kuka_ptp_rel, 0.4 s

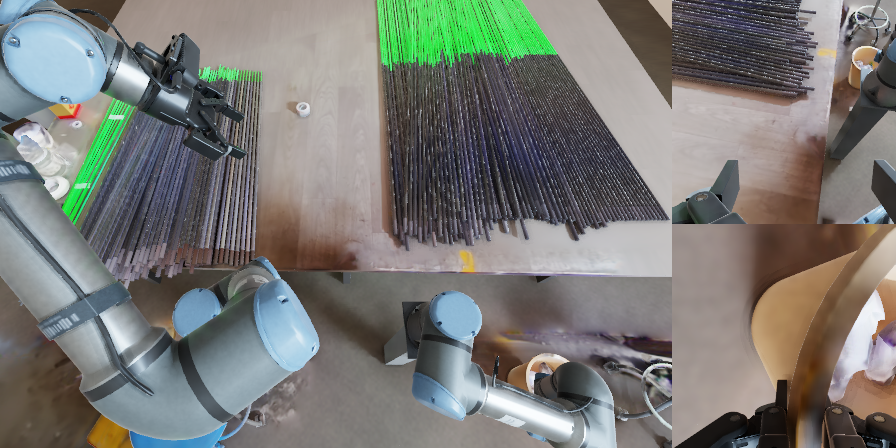R joints -197 -200 -54 -11 111 -165, -226 -898 226, 32 -20 -93, 79 -49 37, 19. L joints -55 -59 -86 -145 54 121, 265 144 1342, 11 -63 -77, -98 -17 0, 87. Camera -155 -43 1789, 46 2 -89, 1 -100 -2

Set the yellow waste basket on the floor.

R: PTP_REL {A1 0.02, A2 -0.09, A3 0.12, A4 0.11, A5 0.00, A6 0.03}
R: GRIP(4.6)
L: GRIP(87.3)
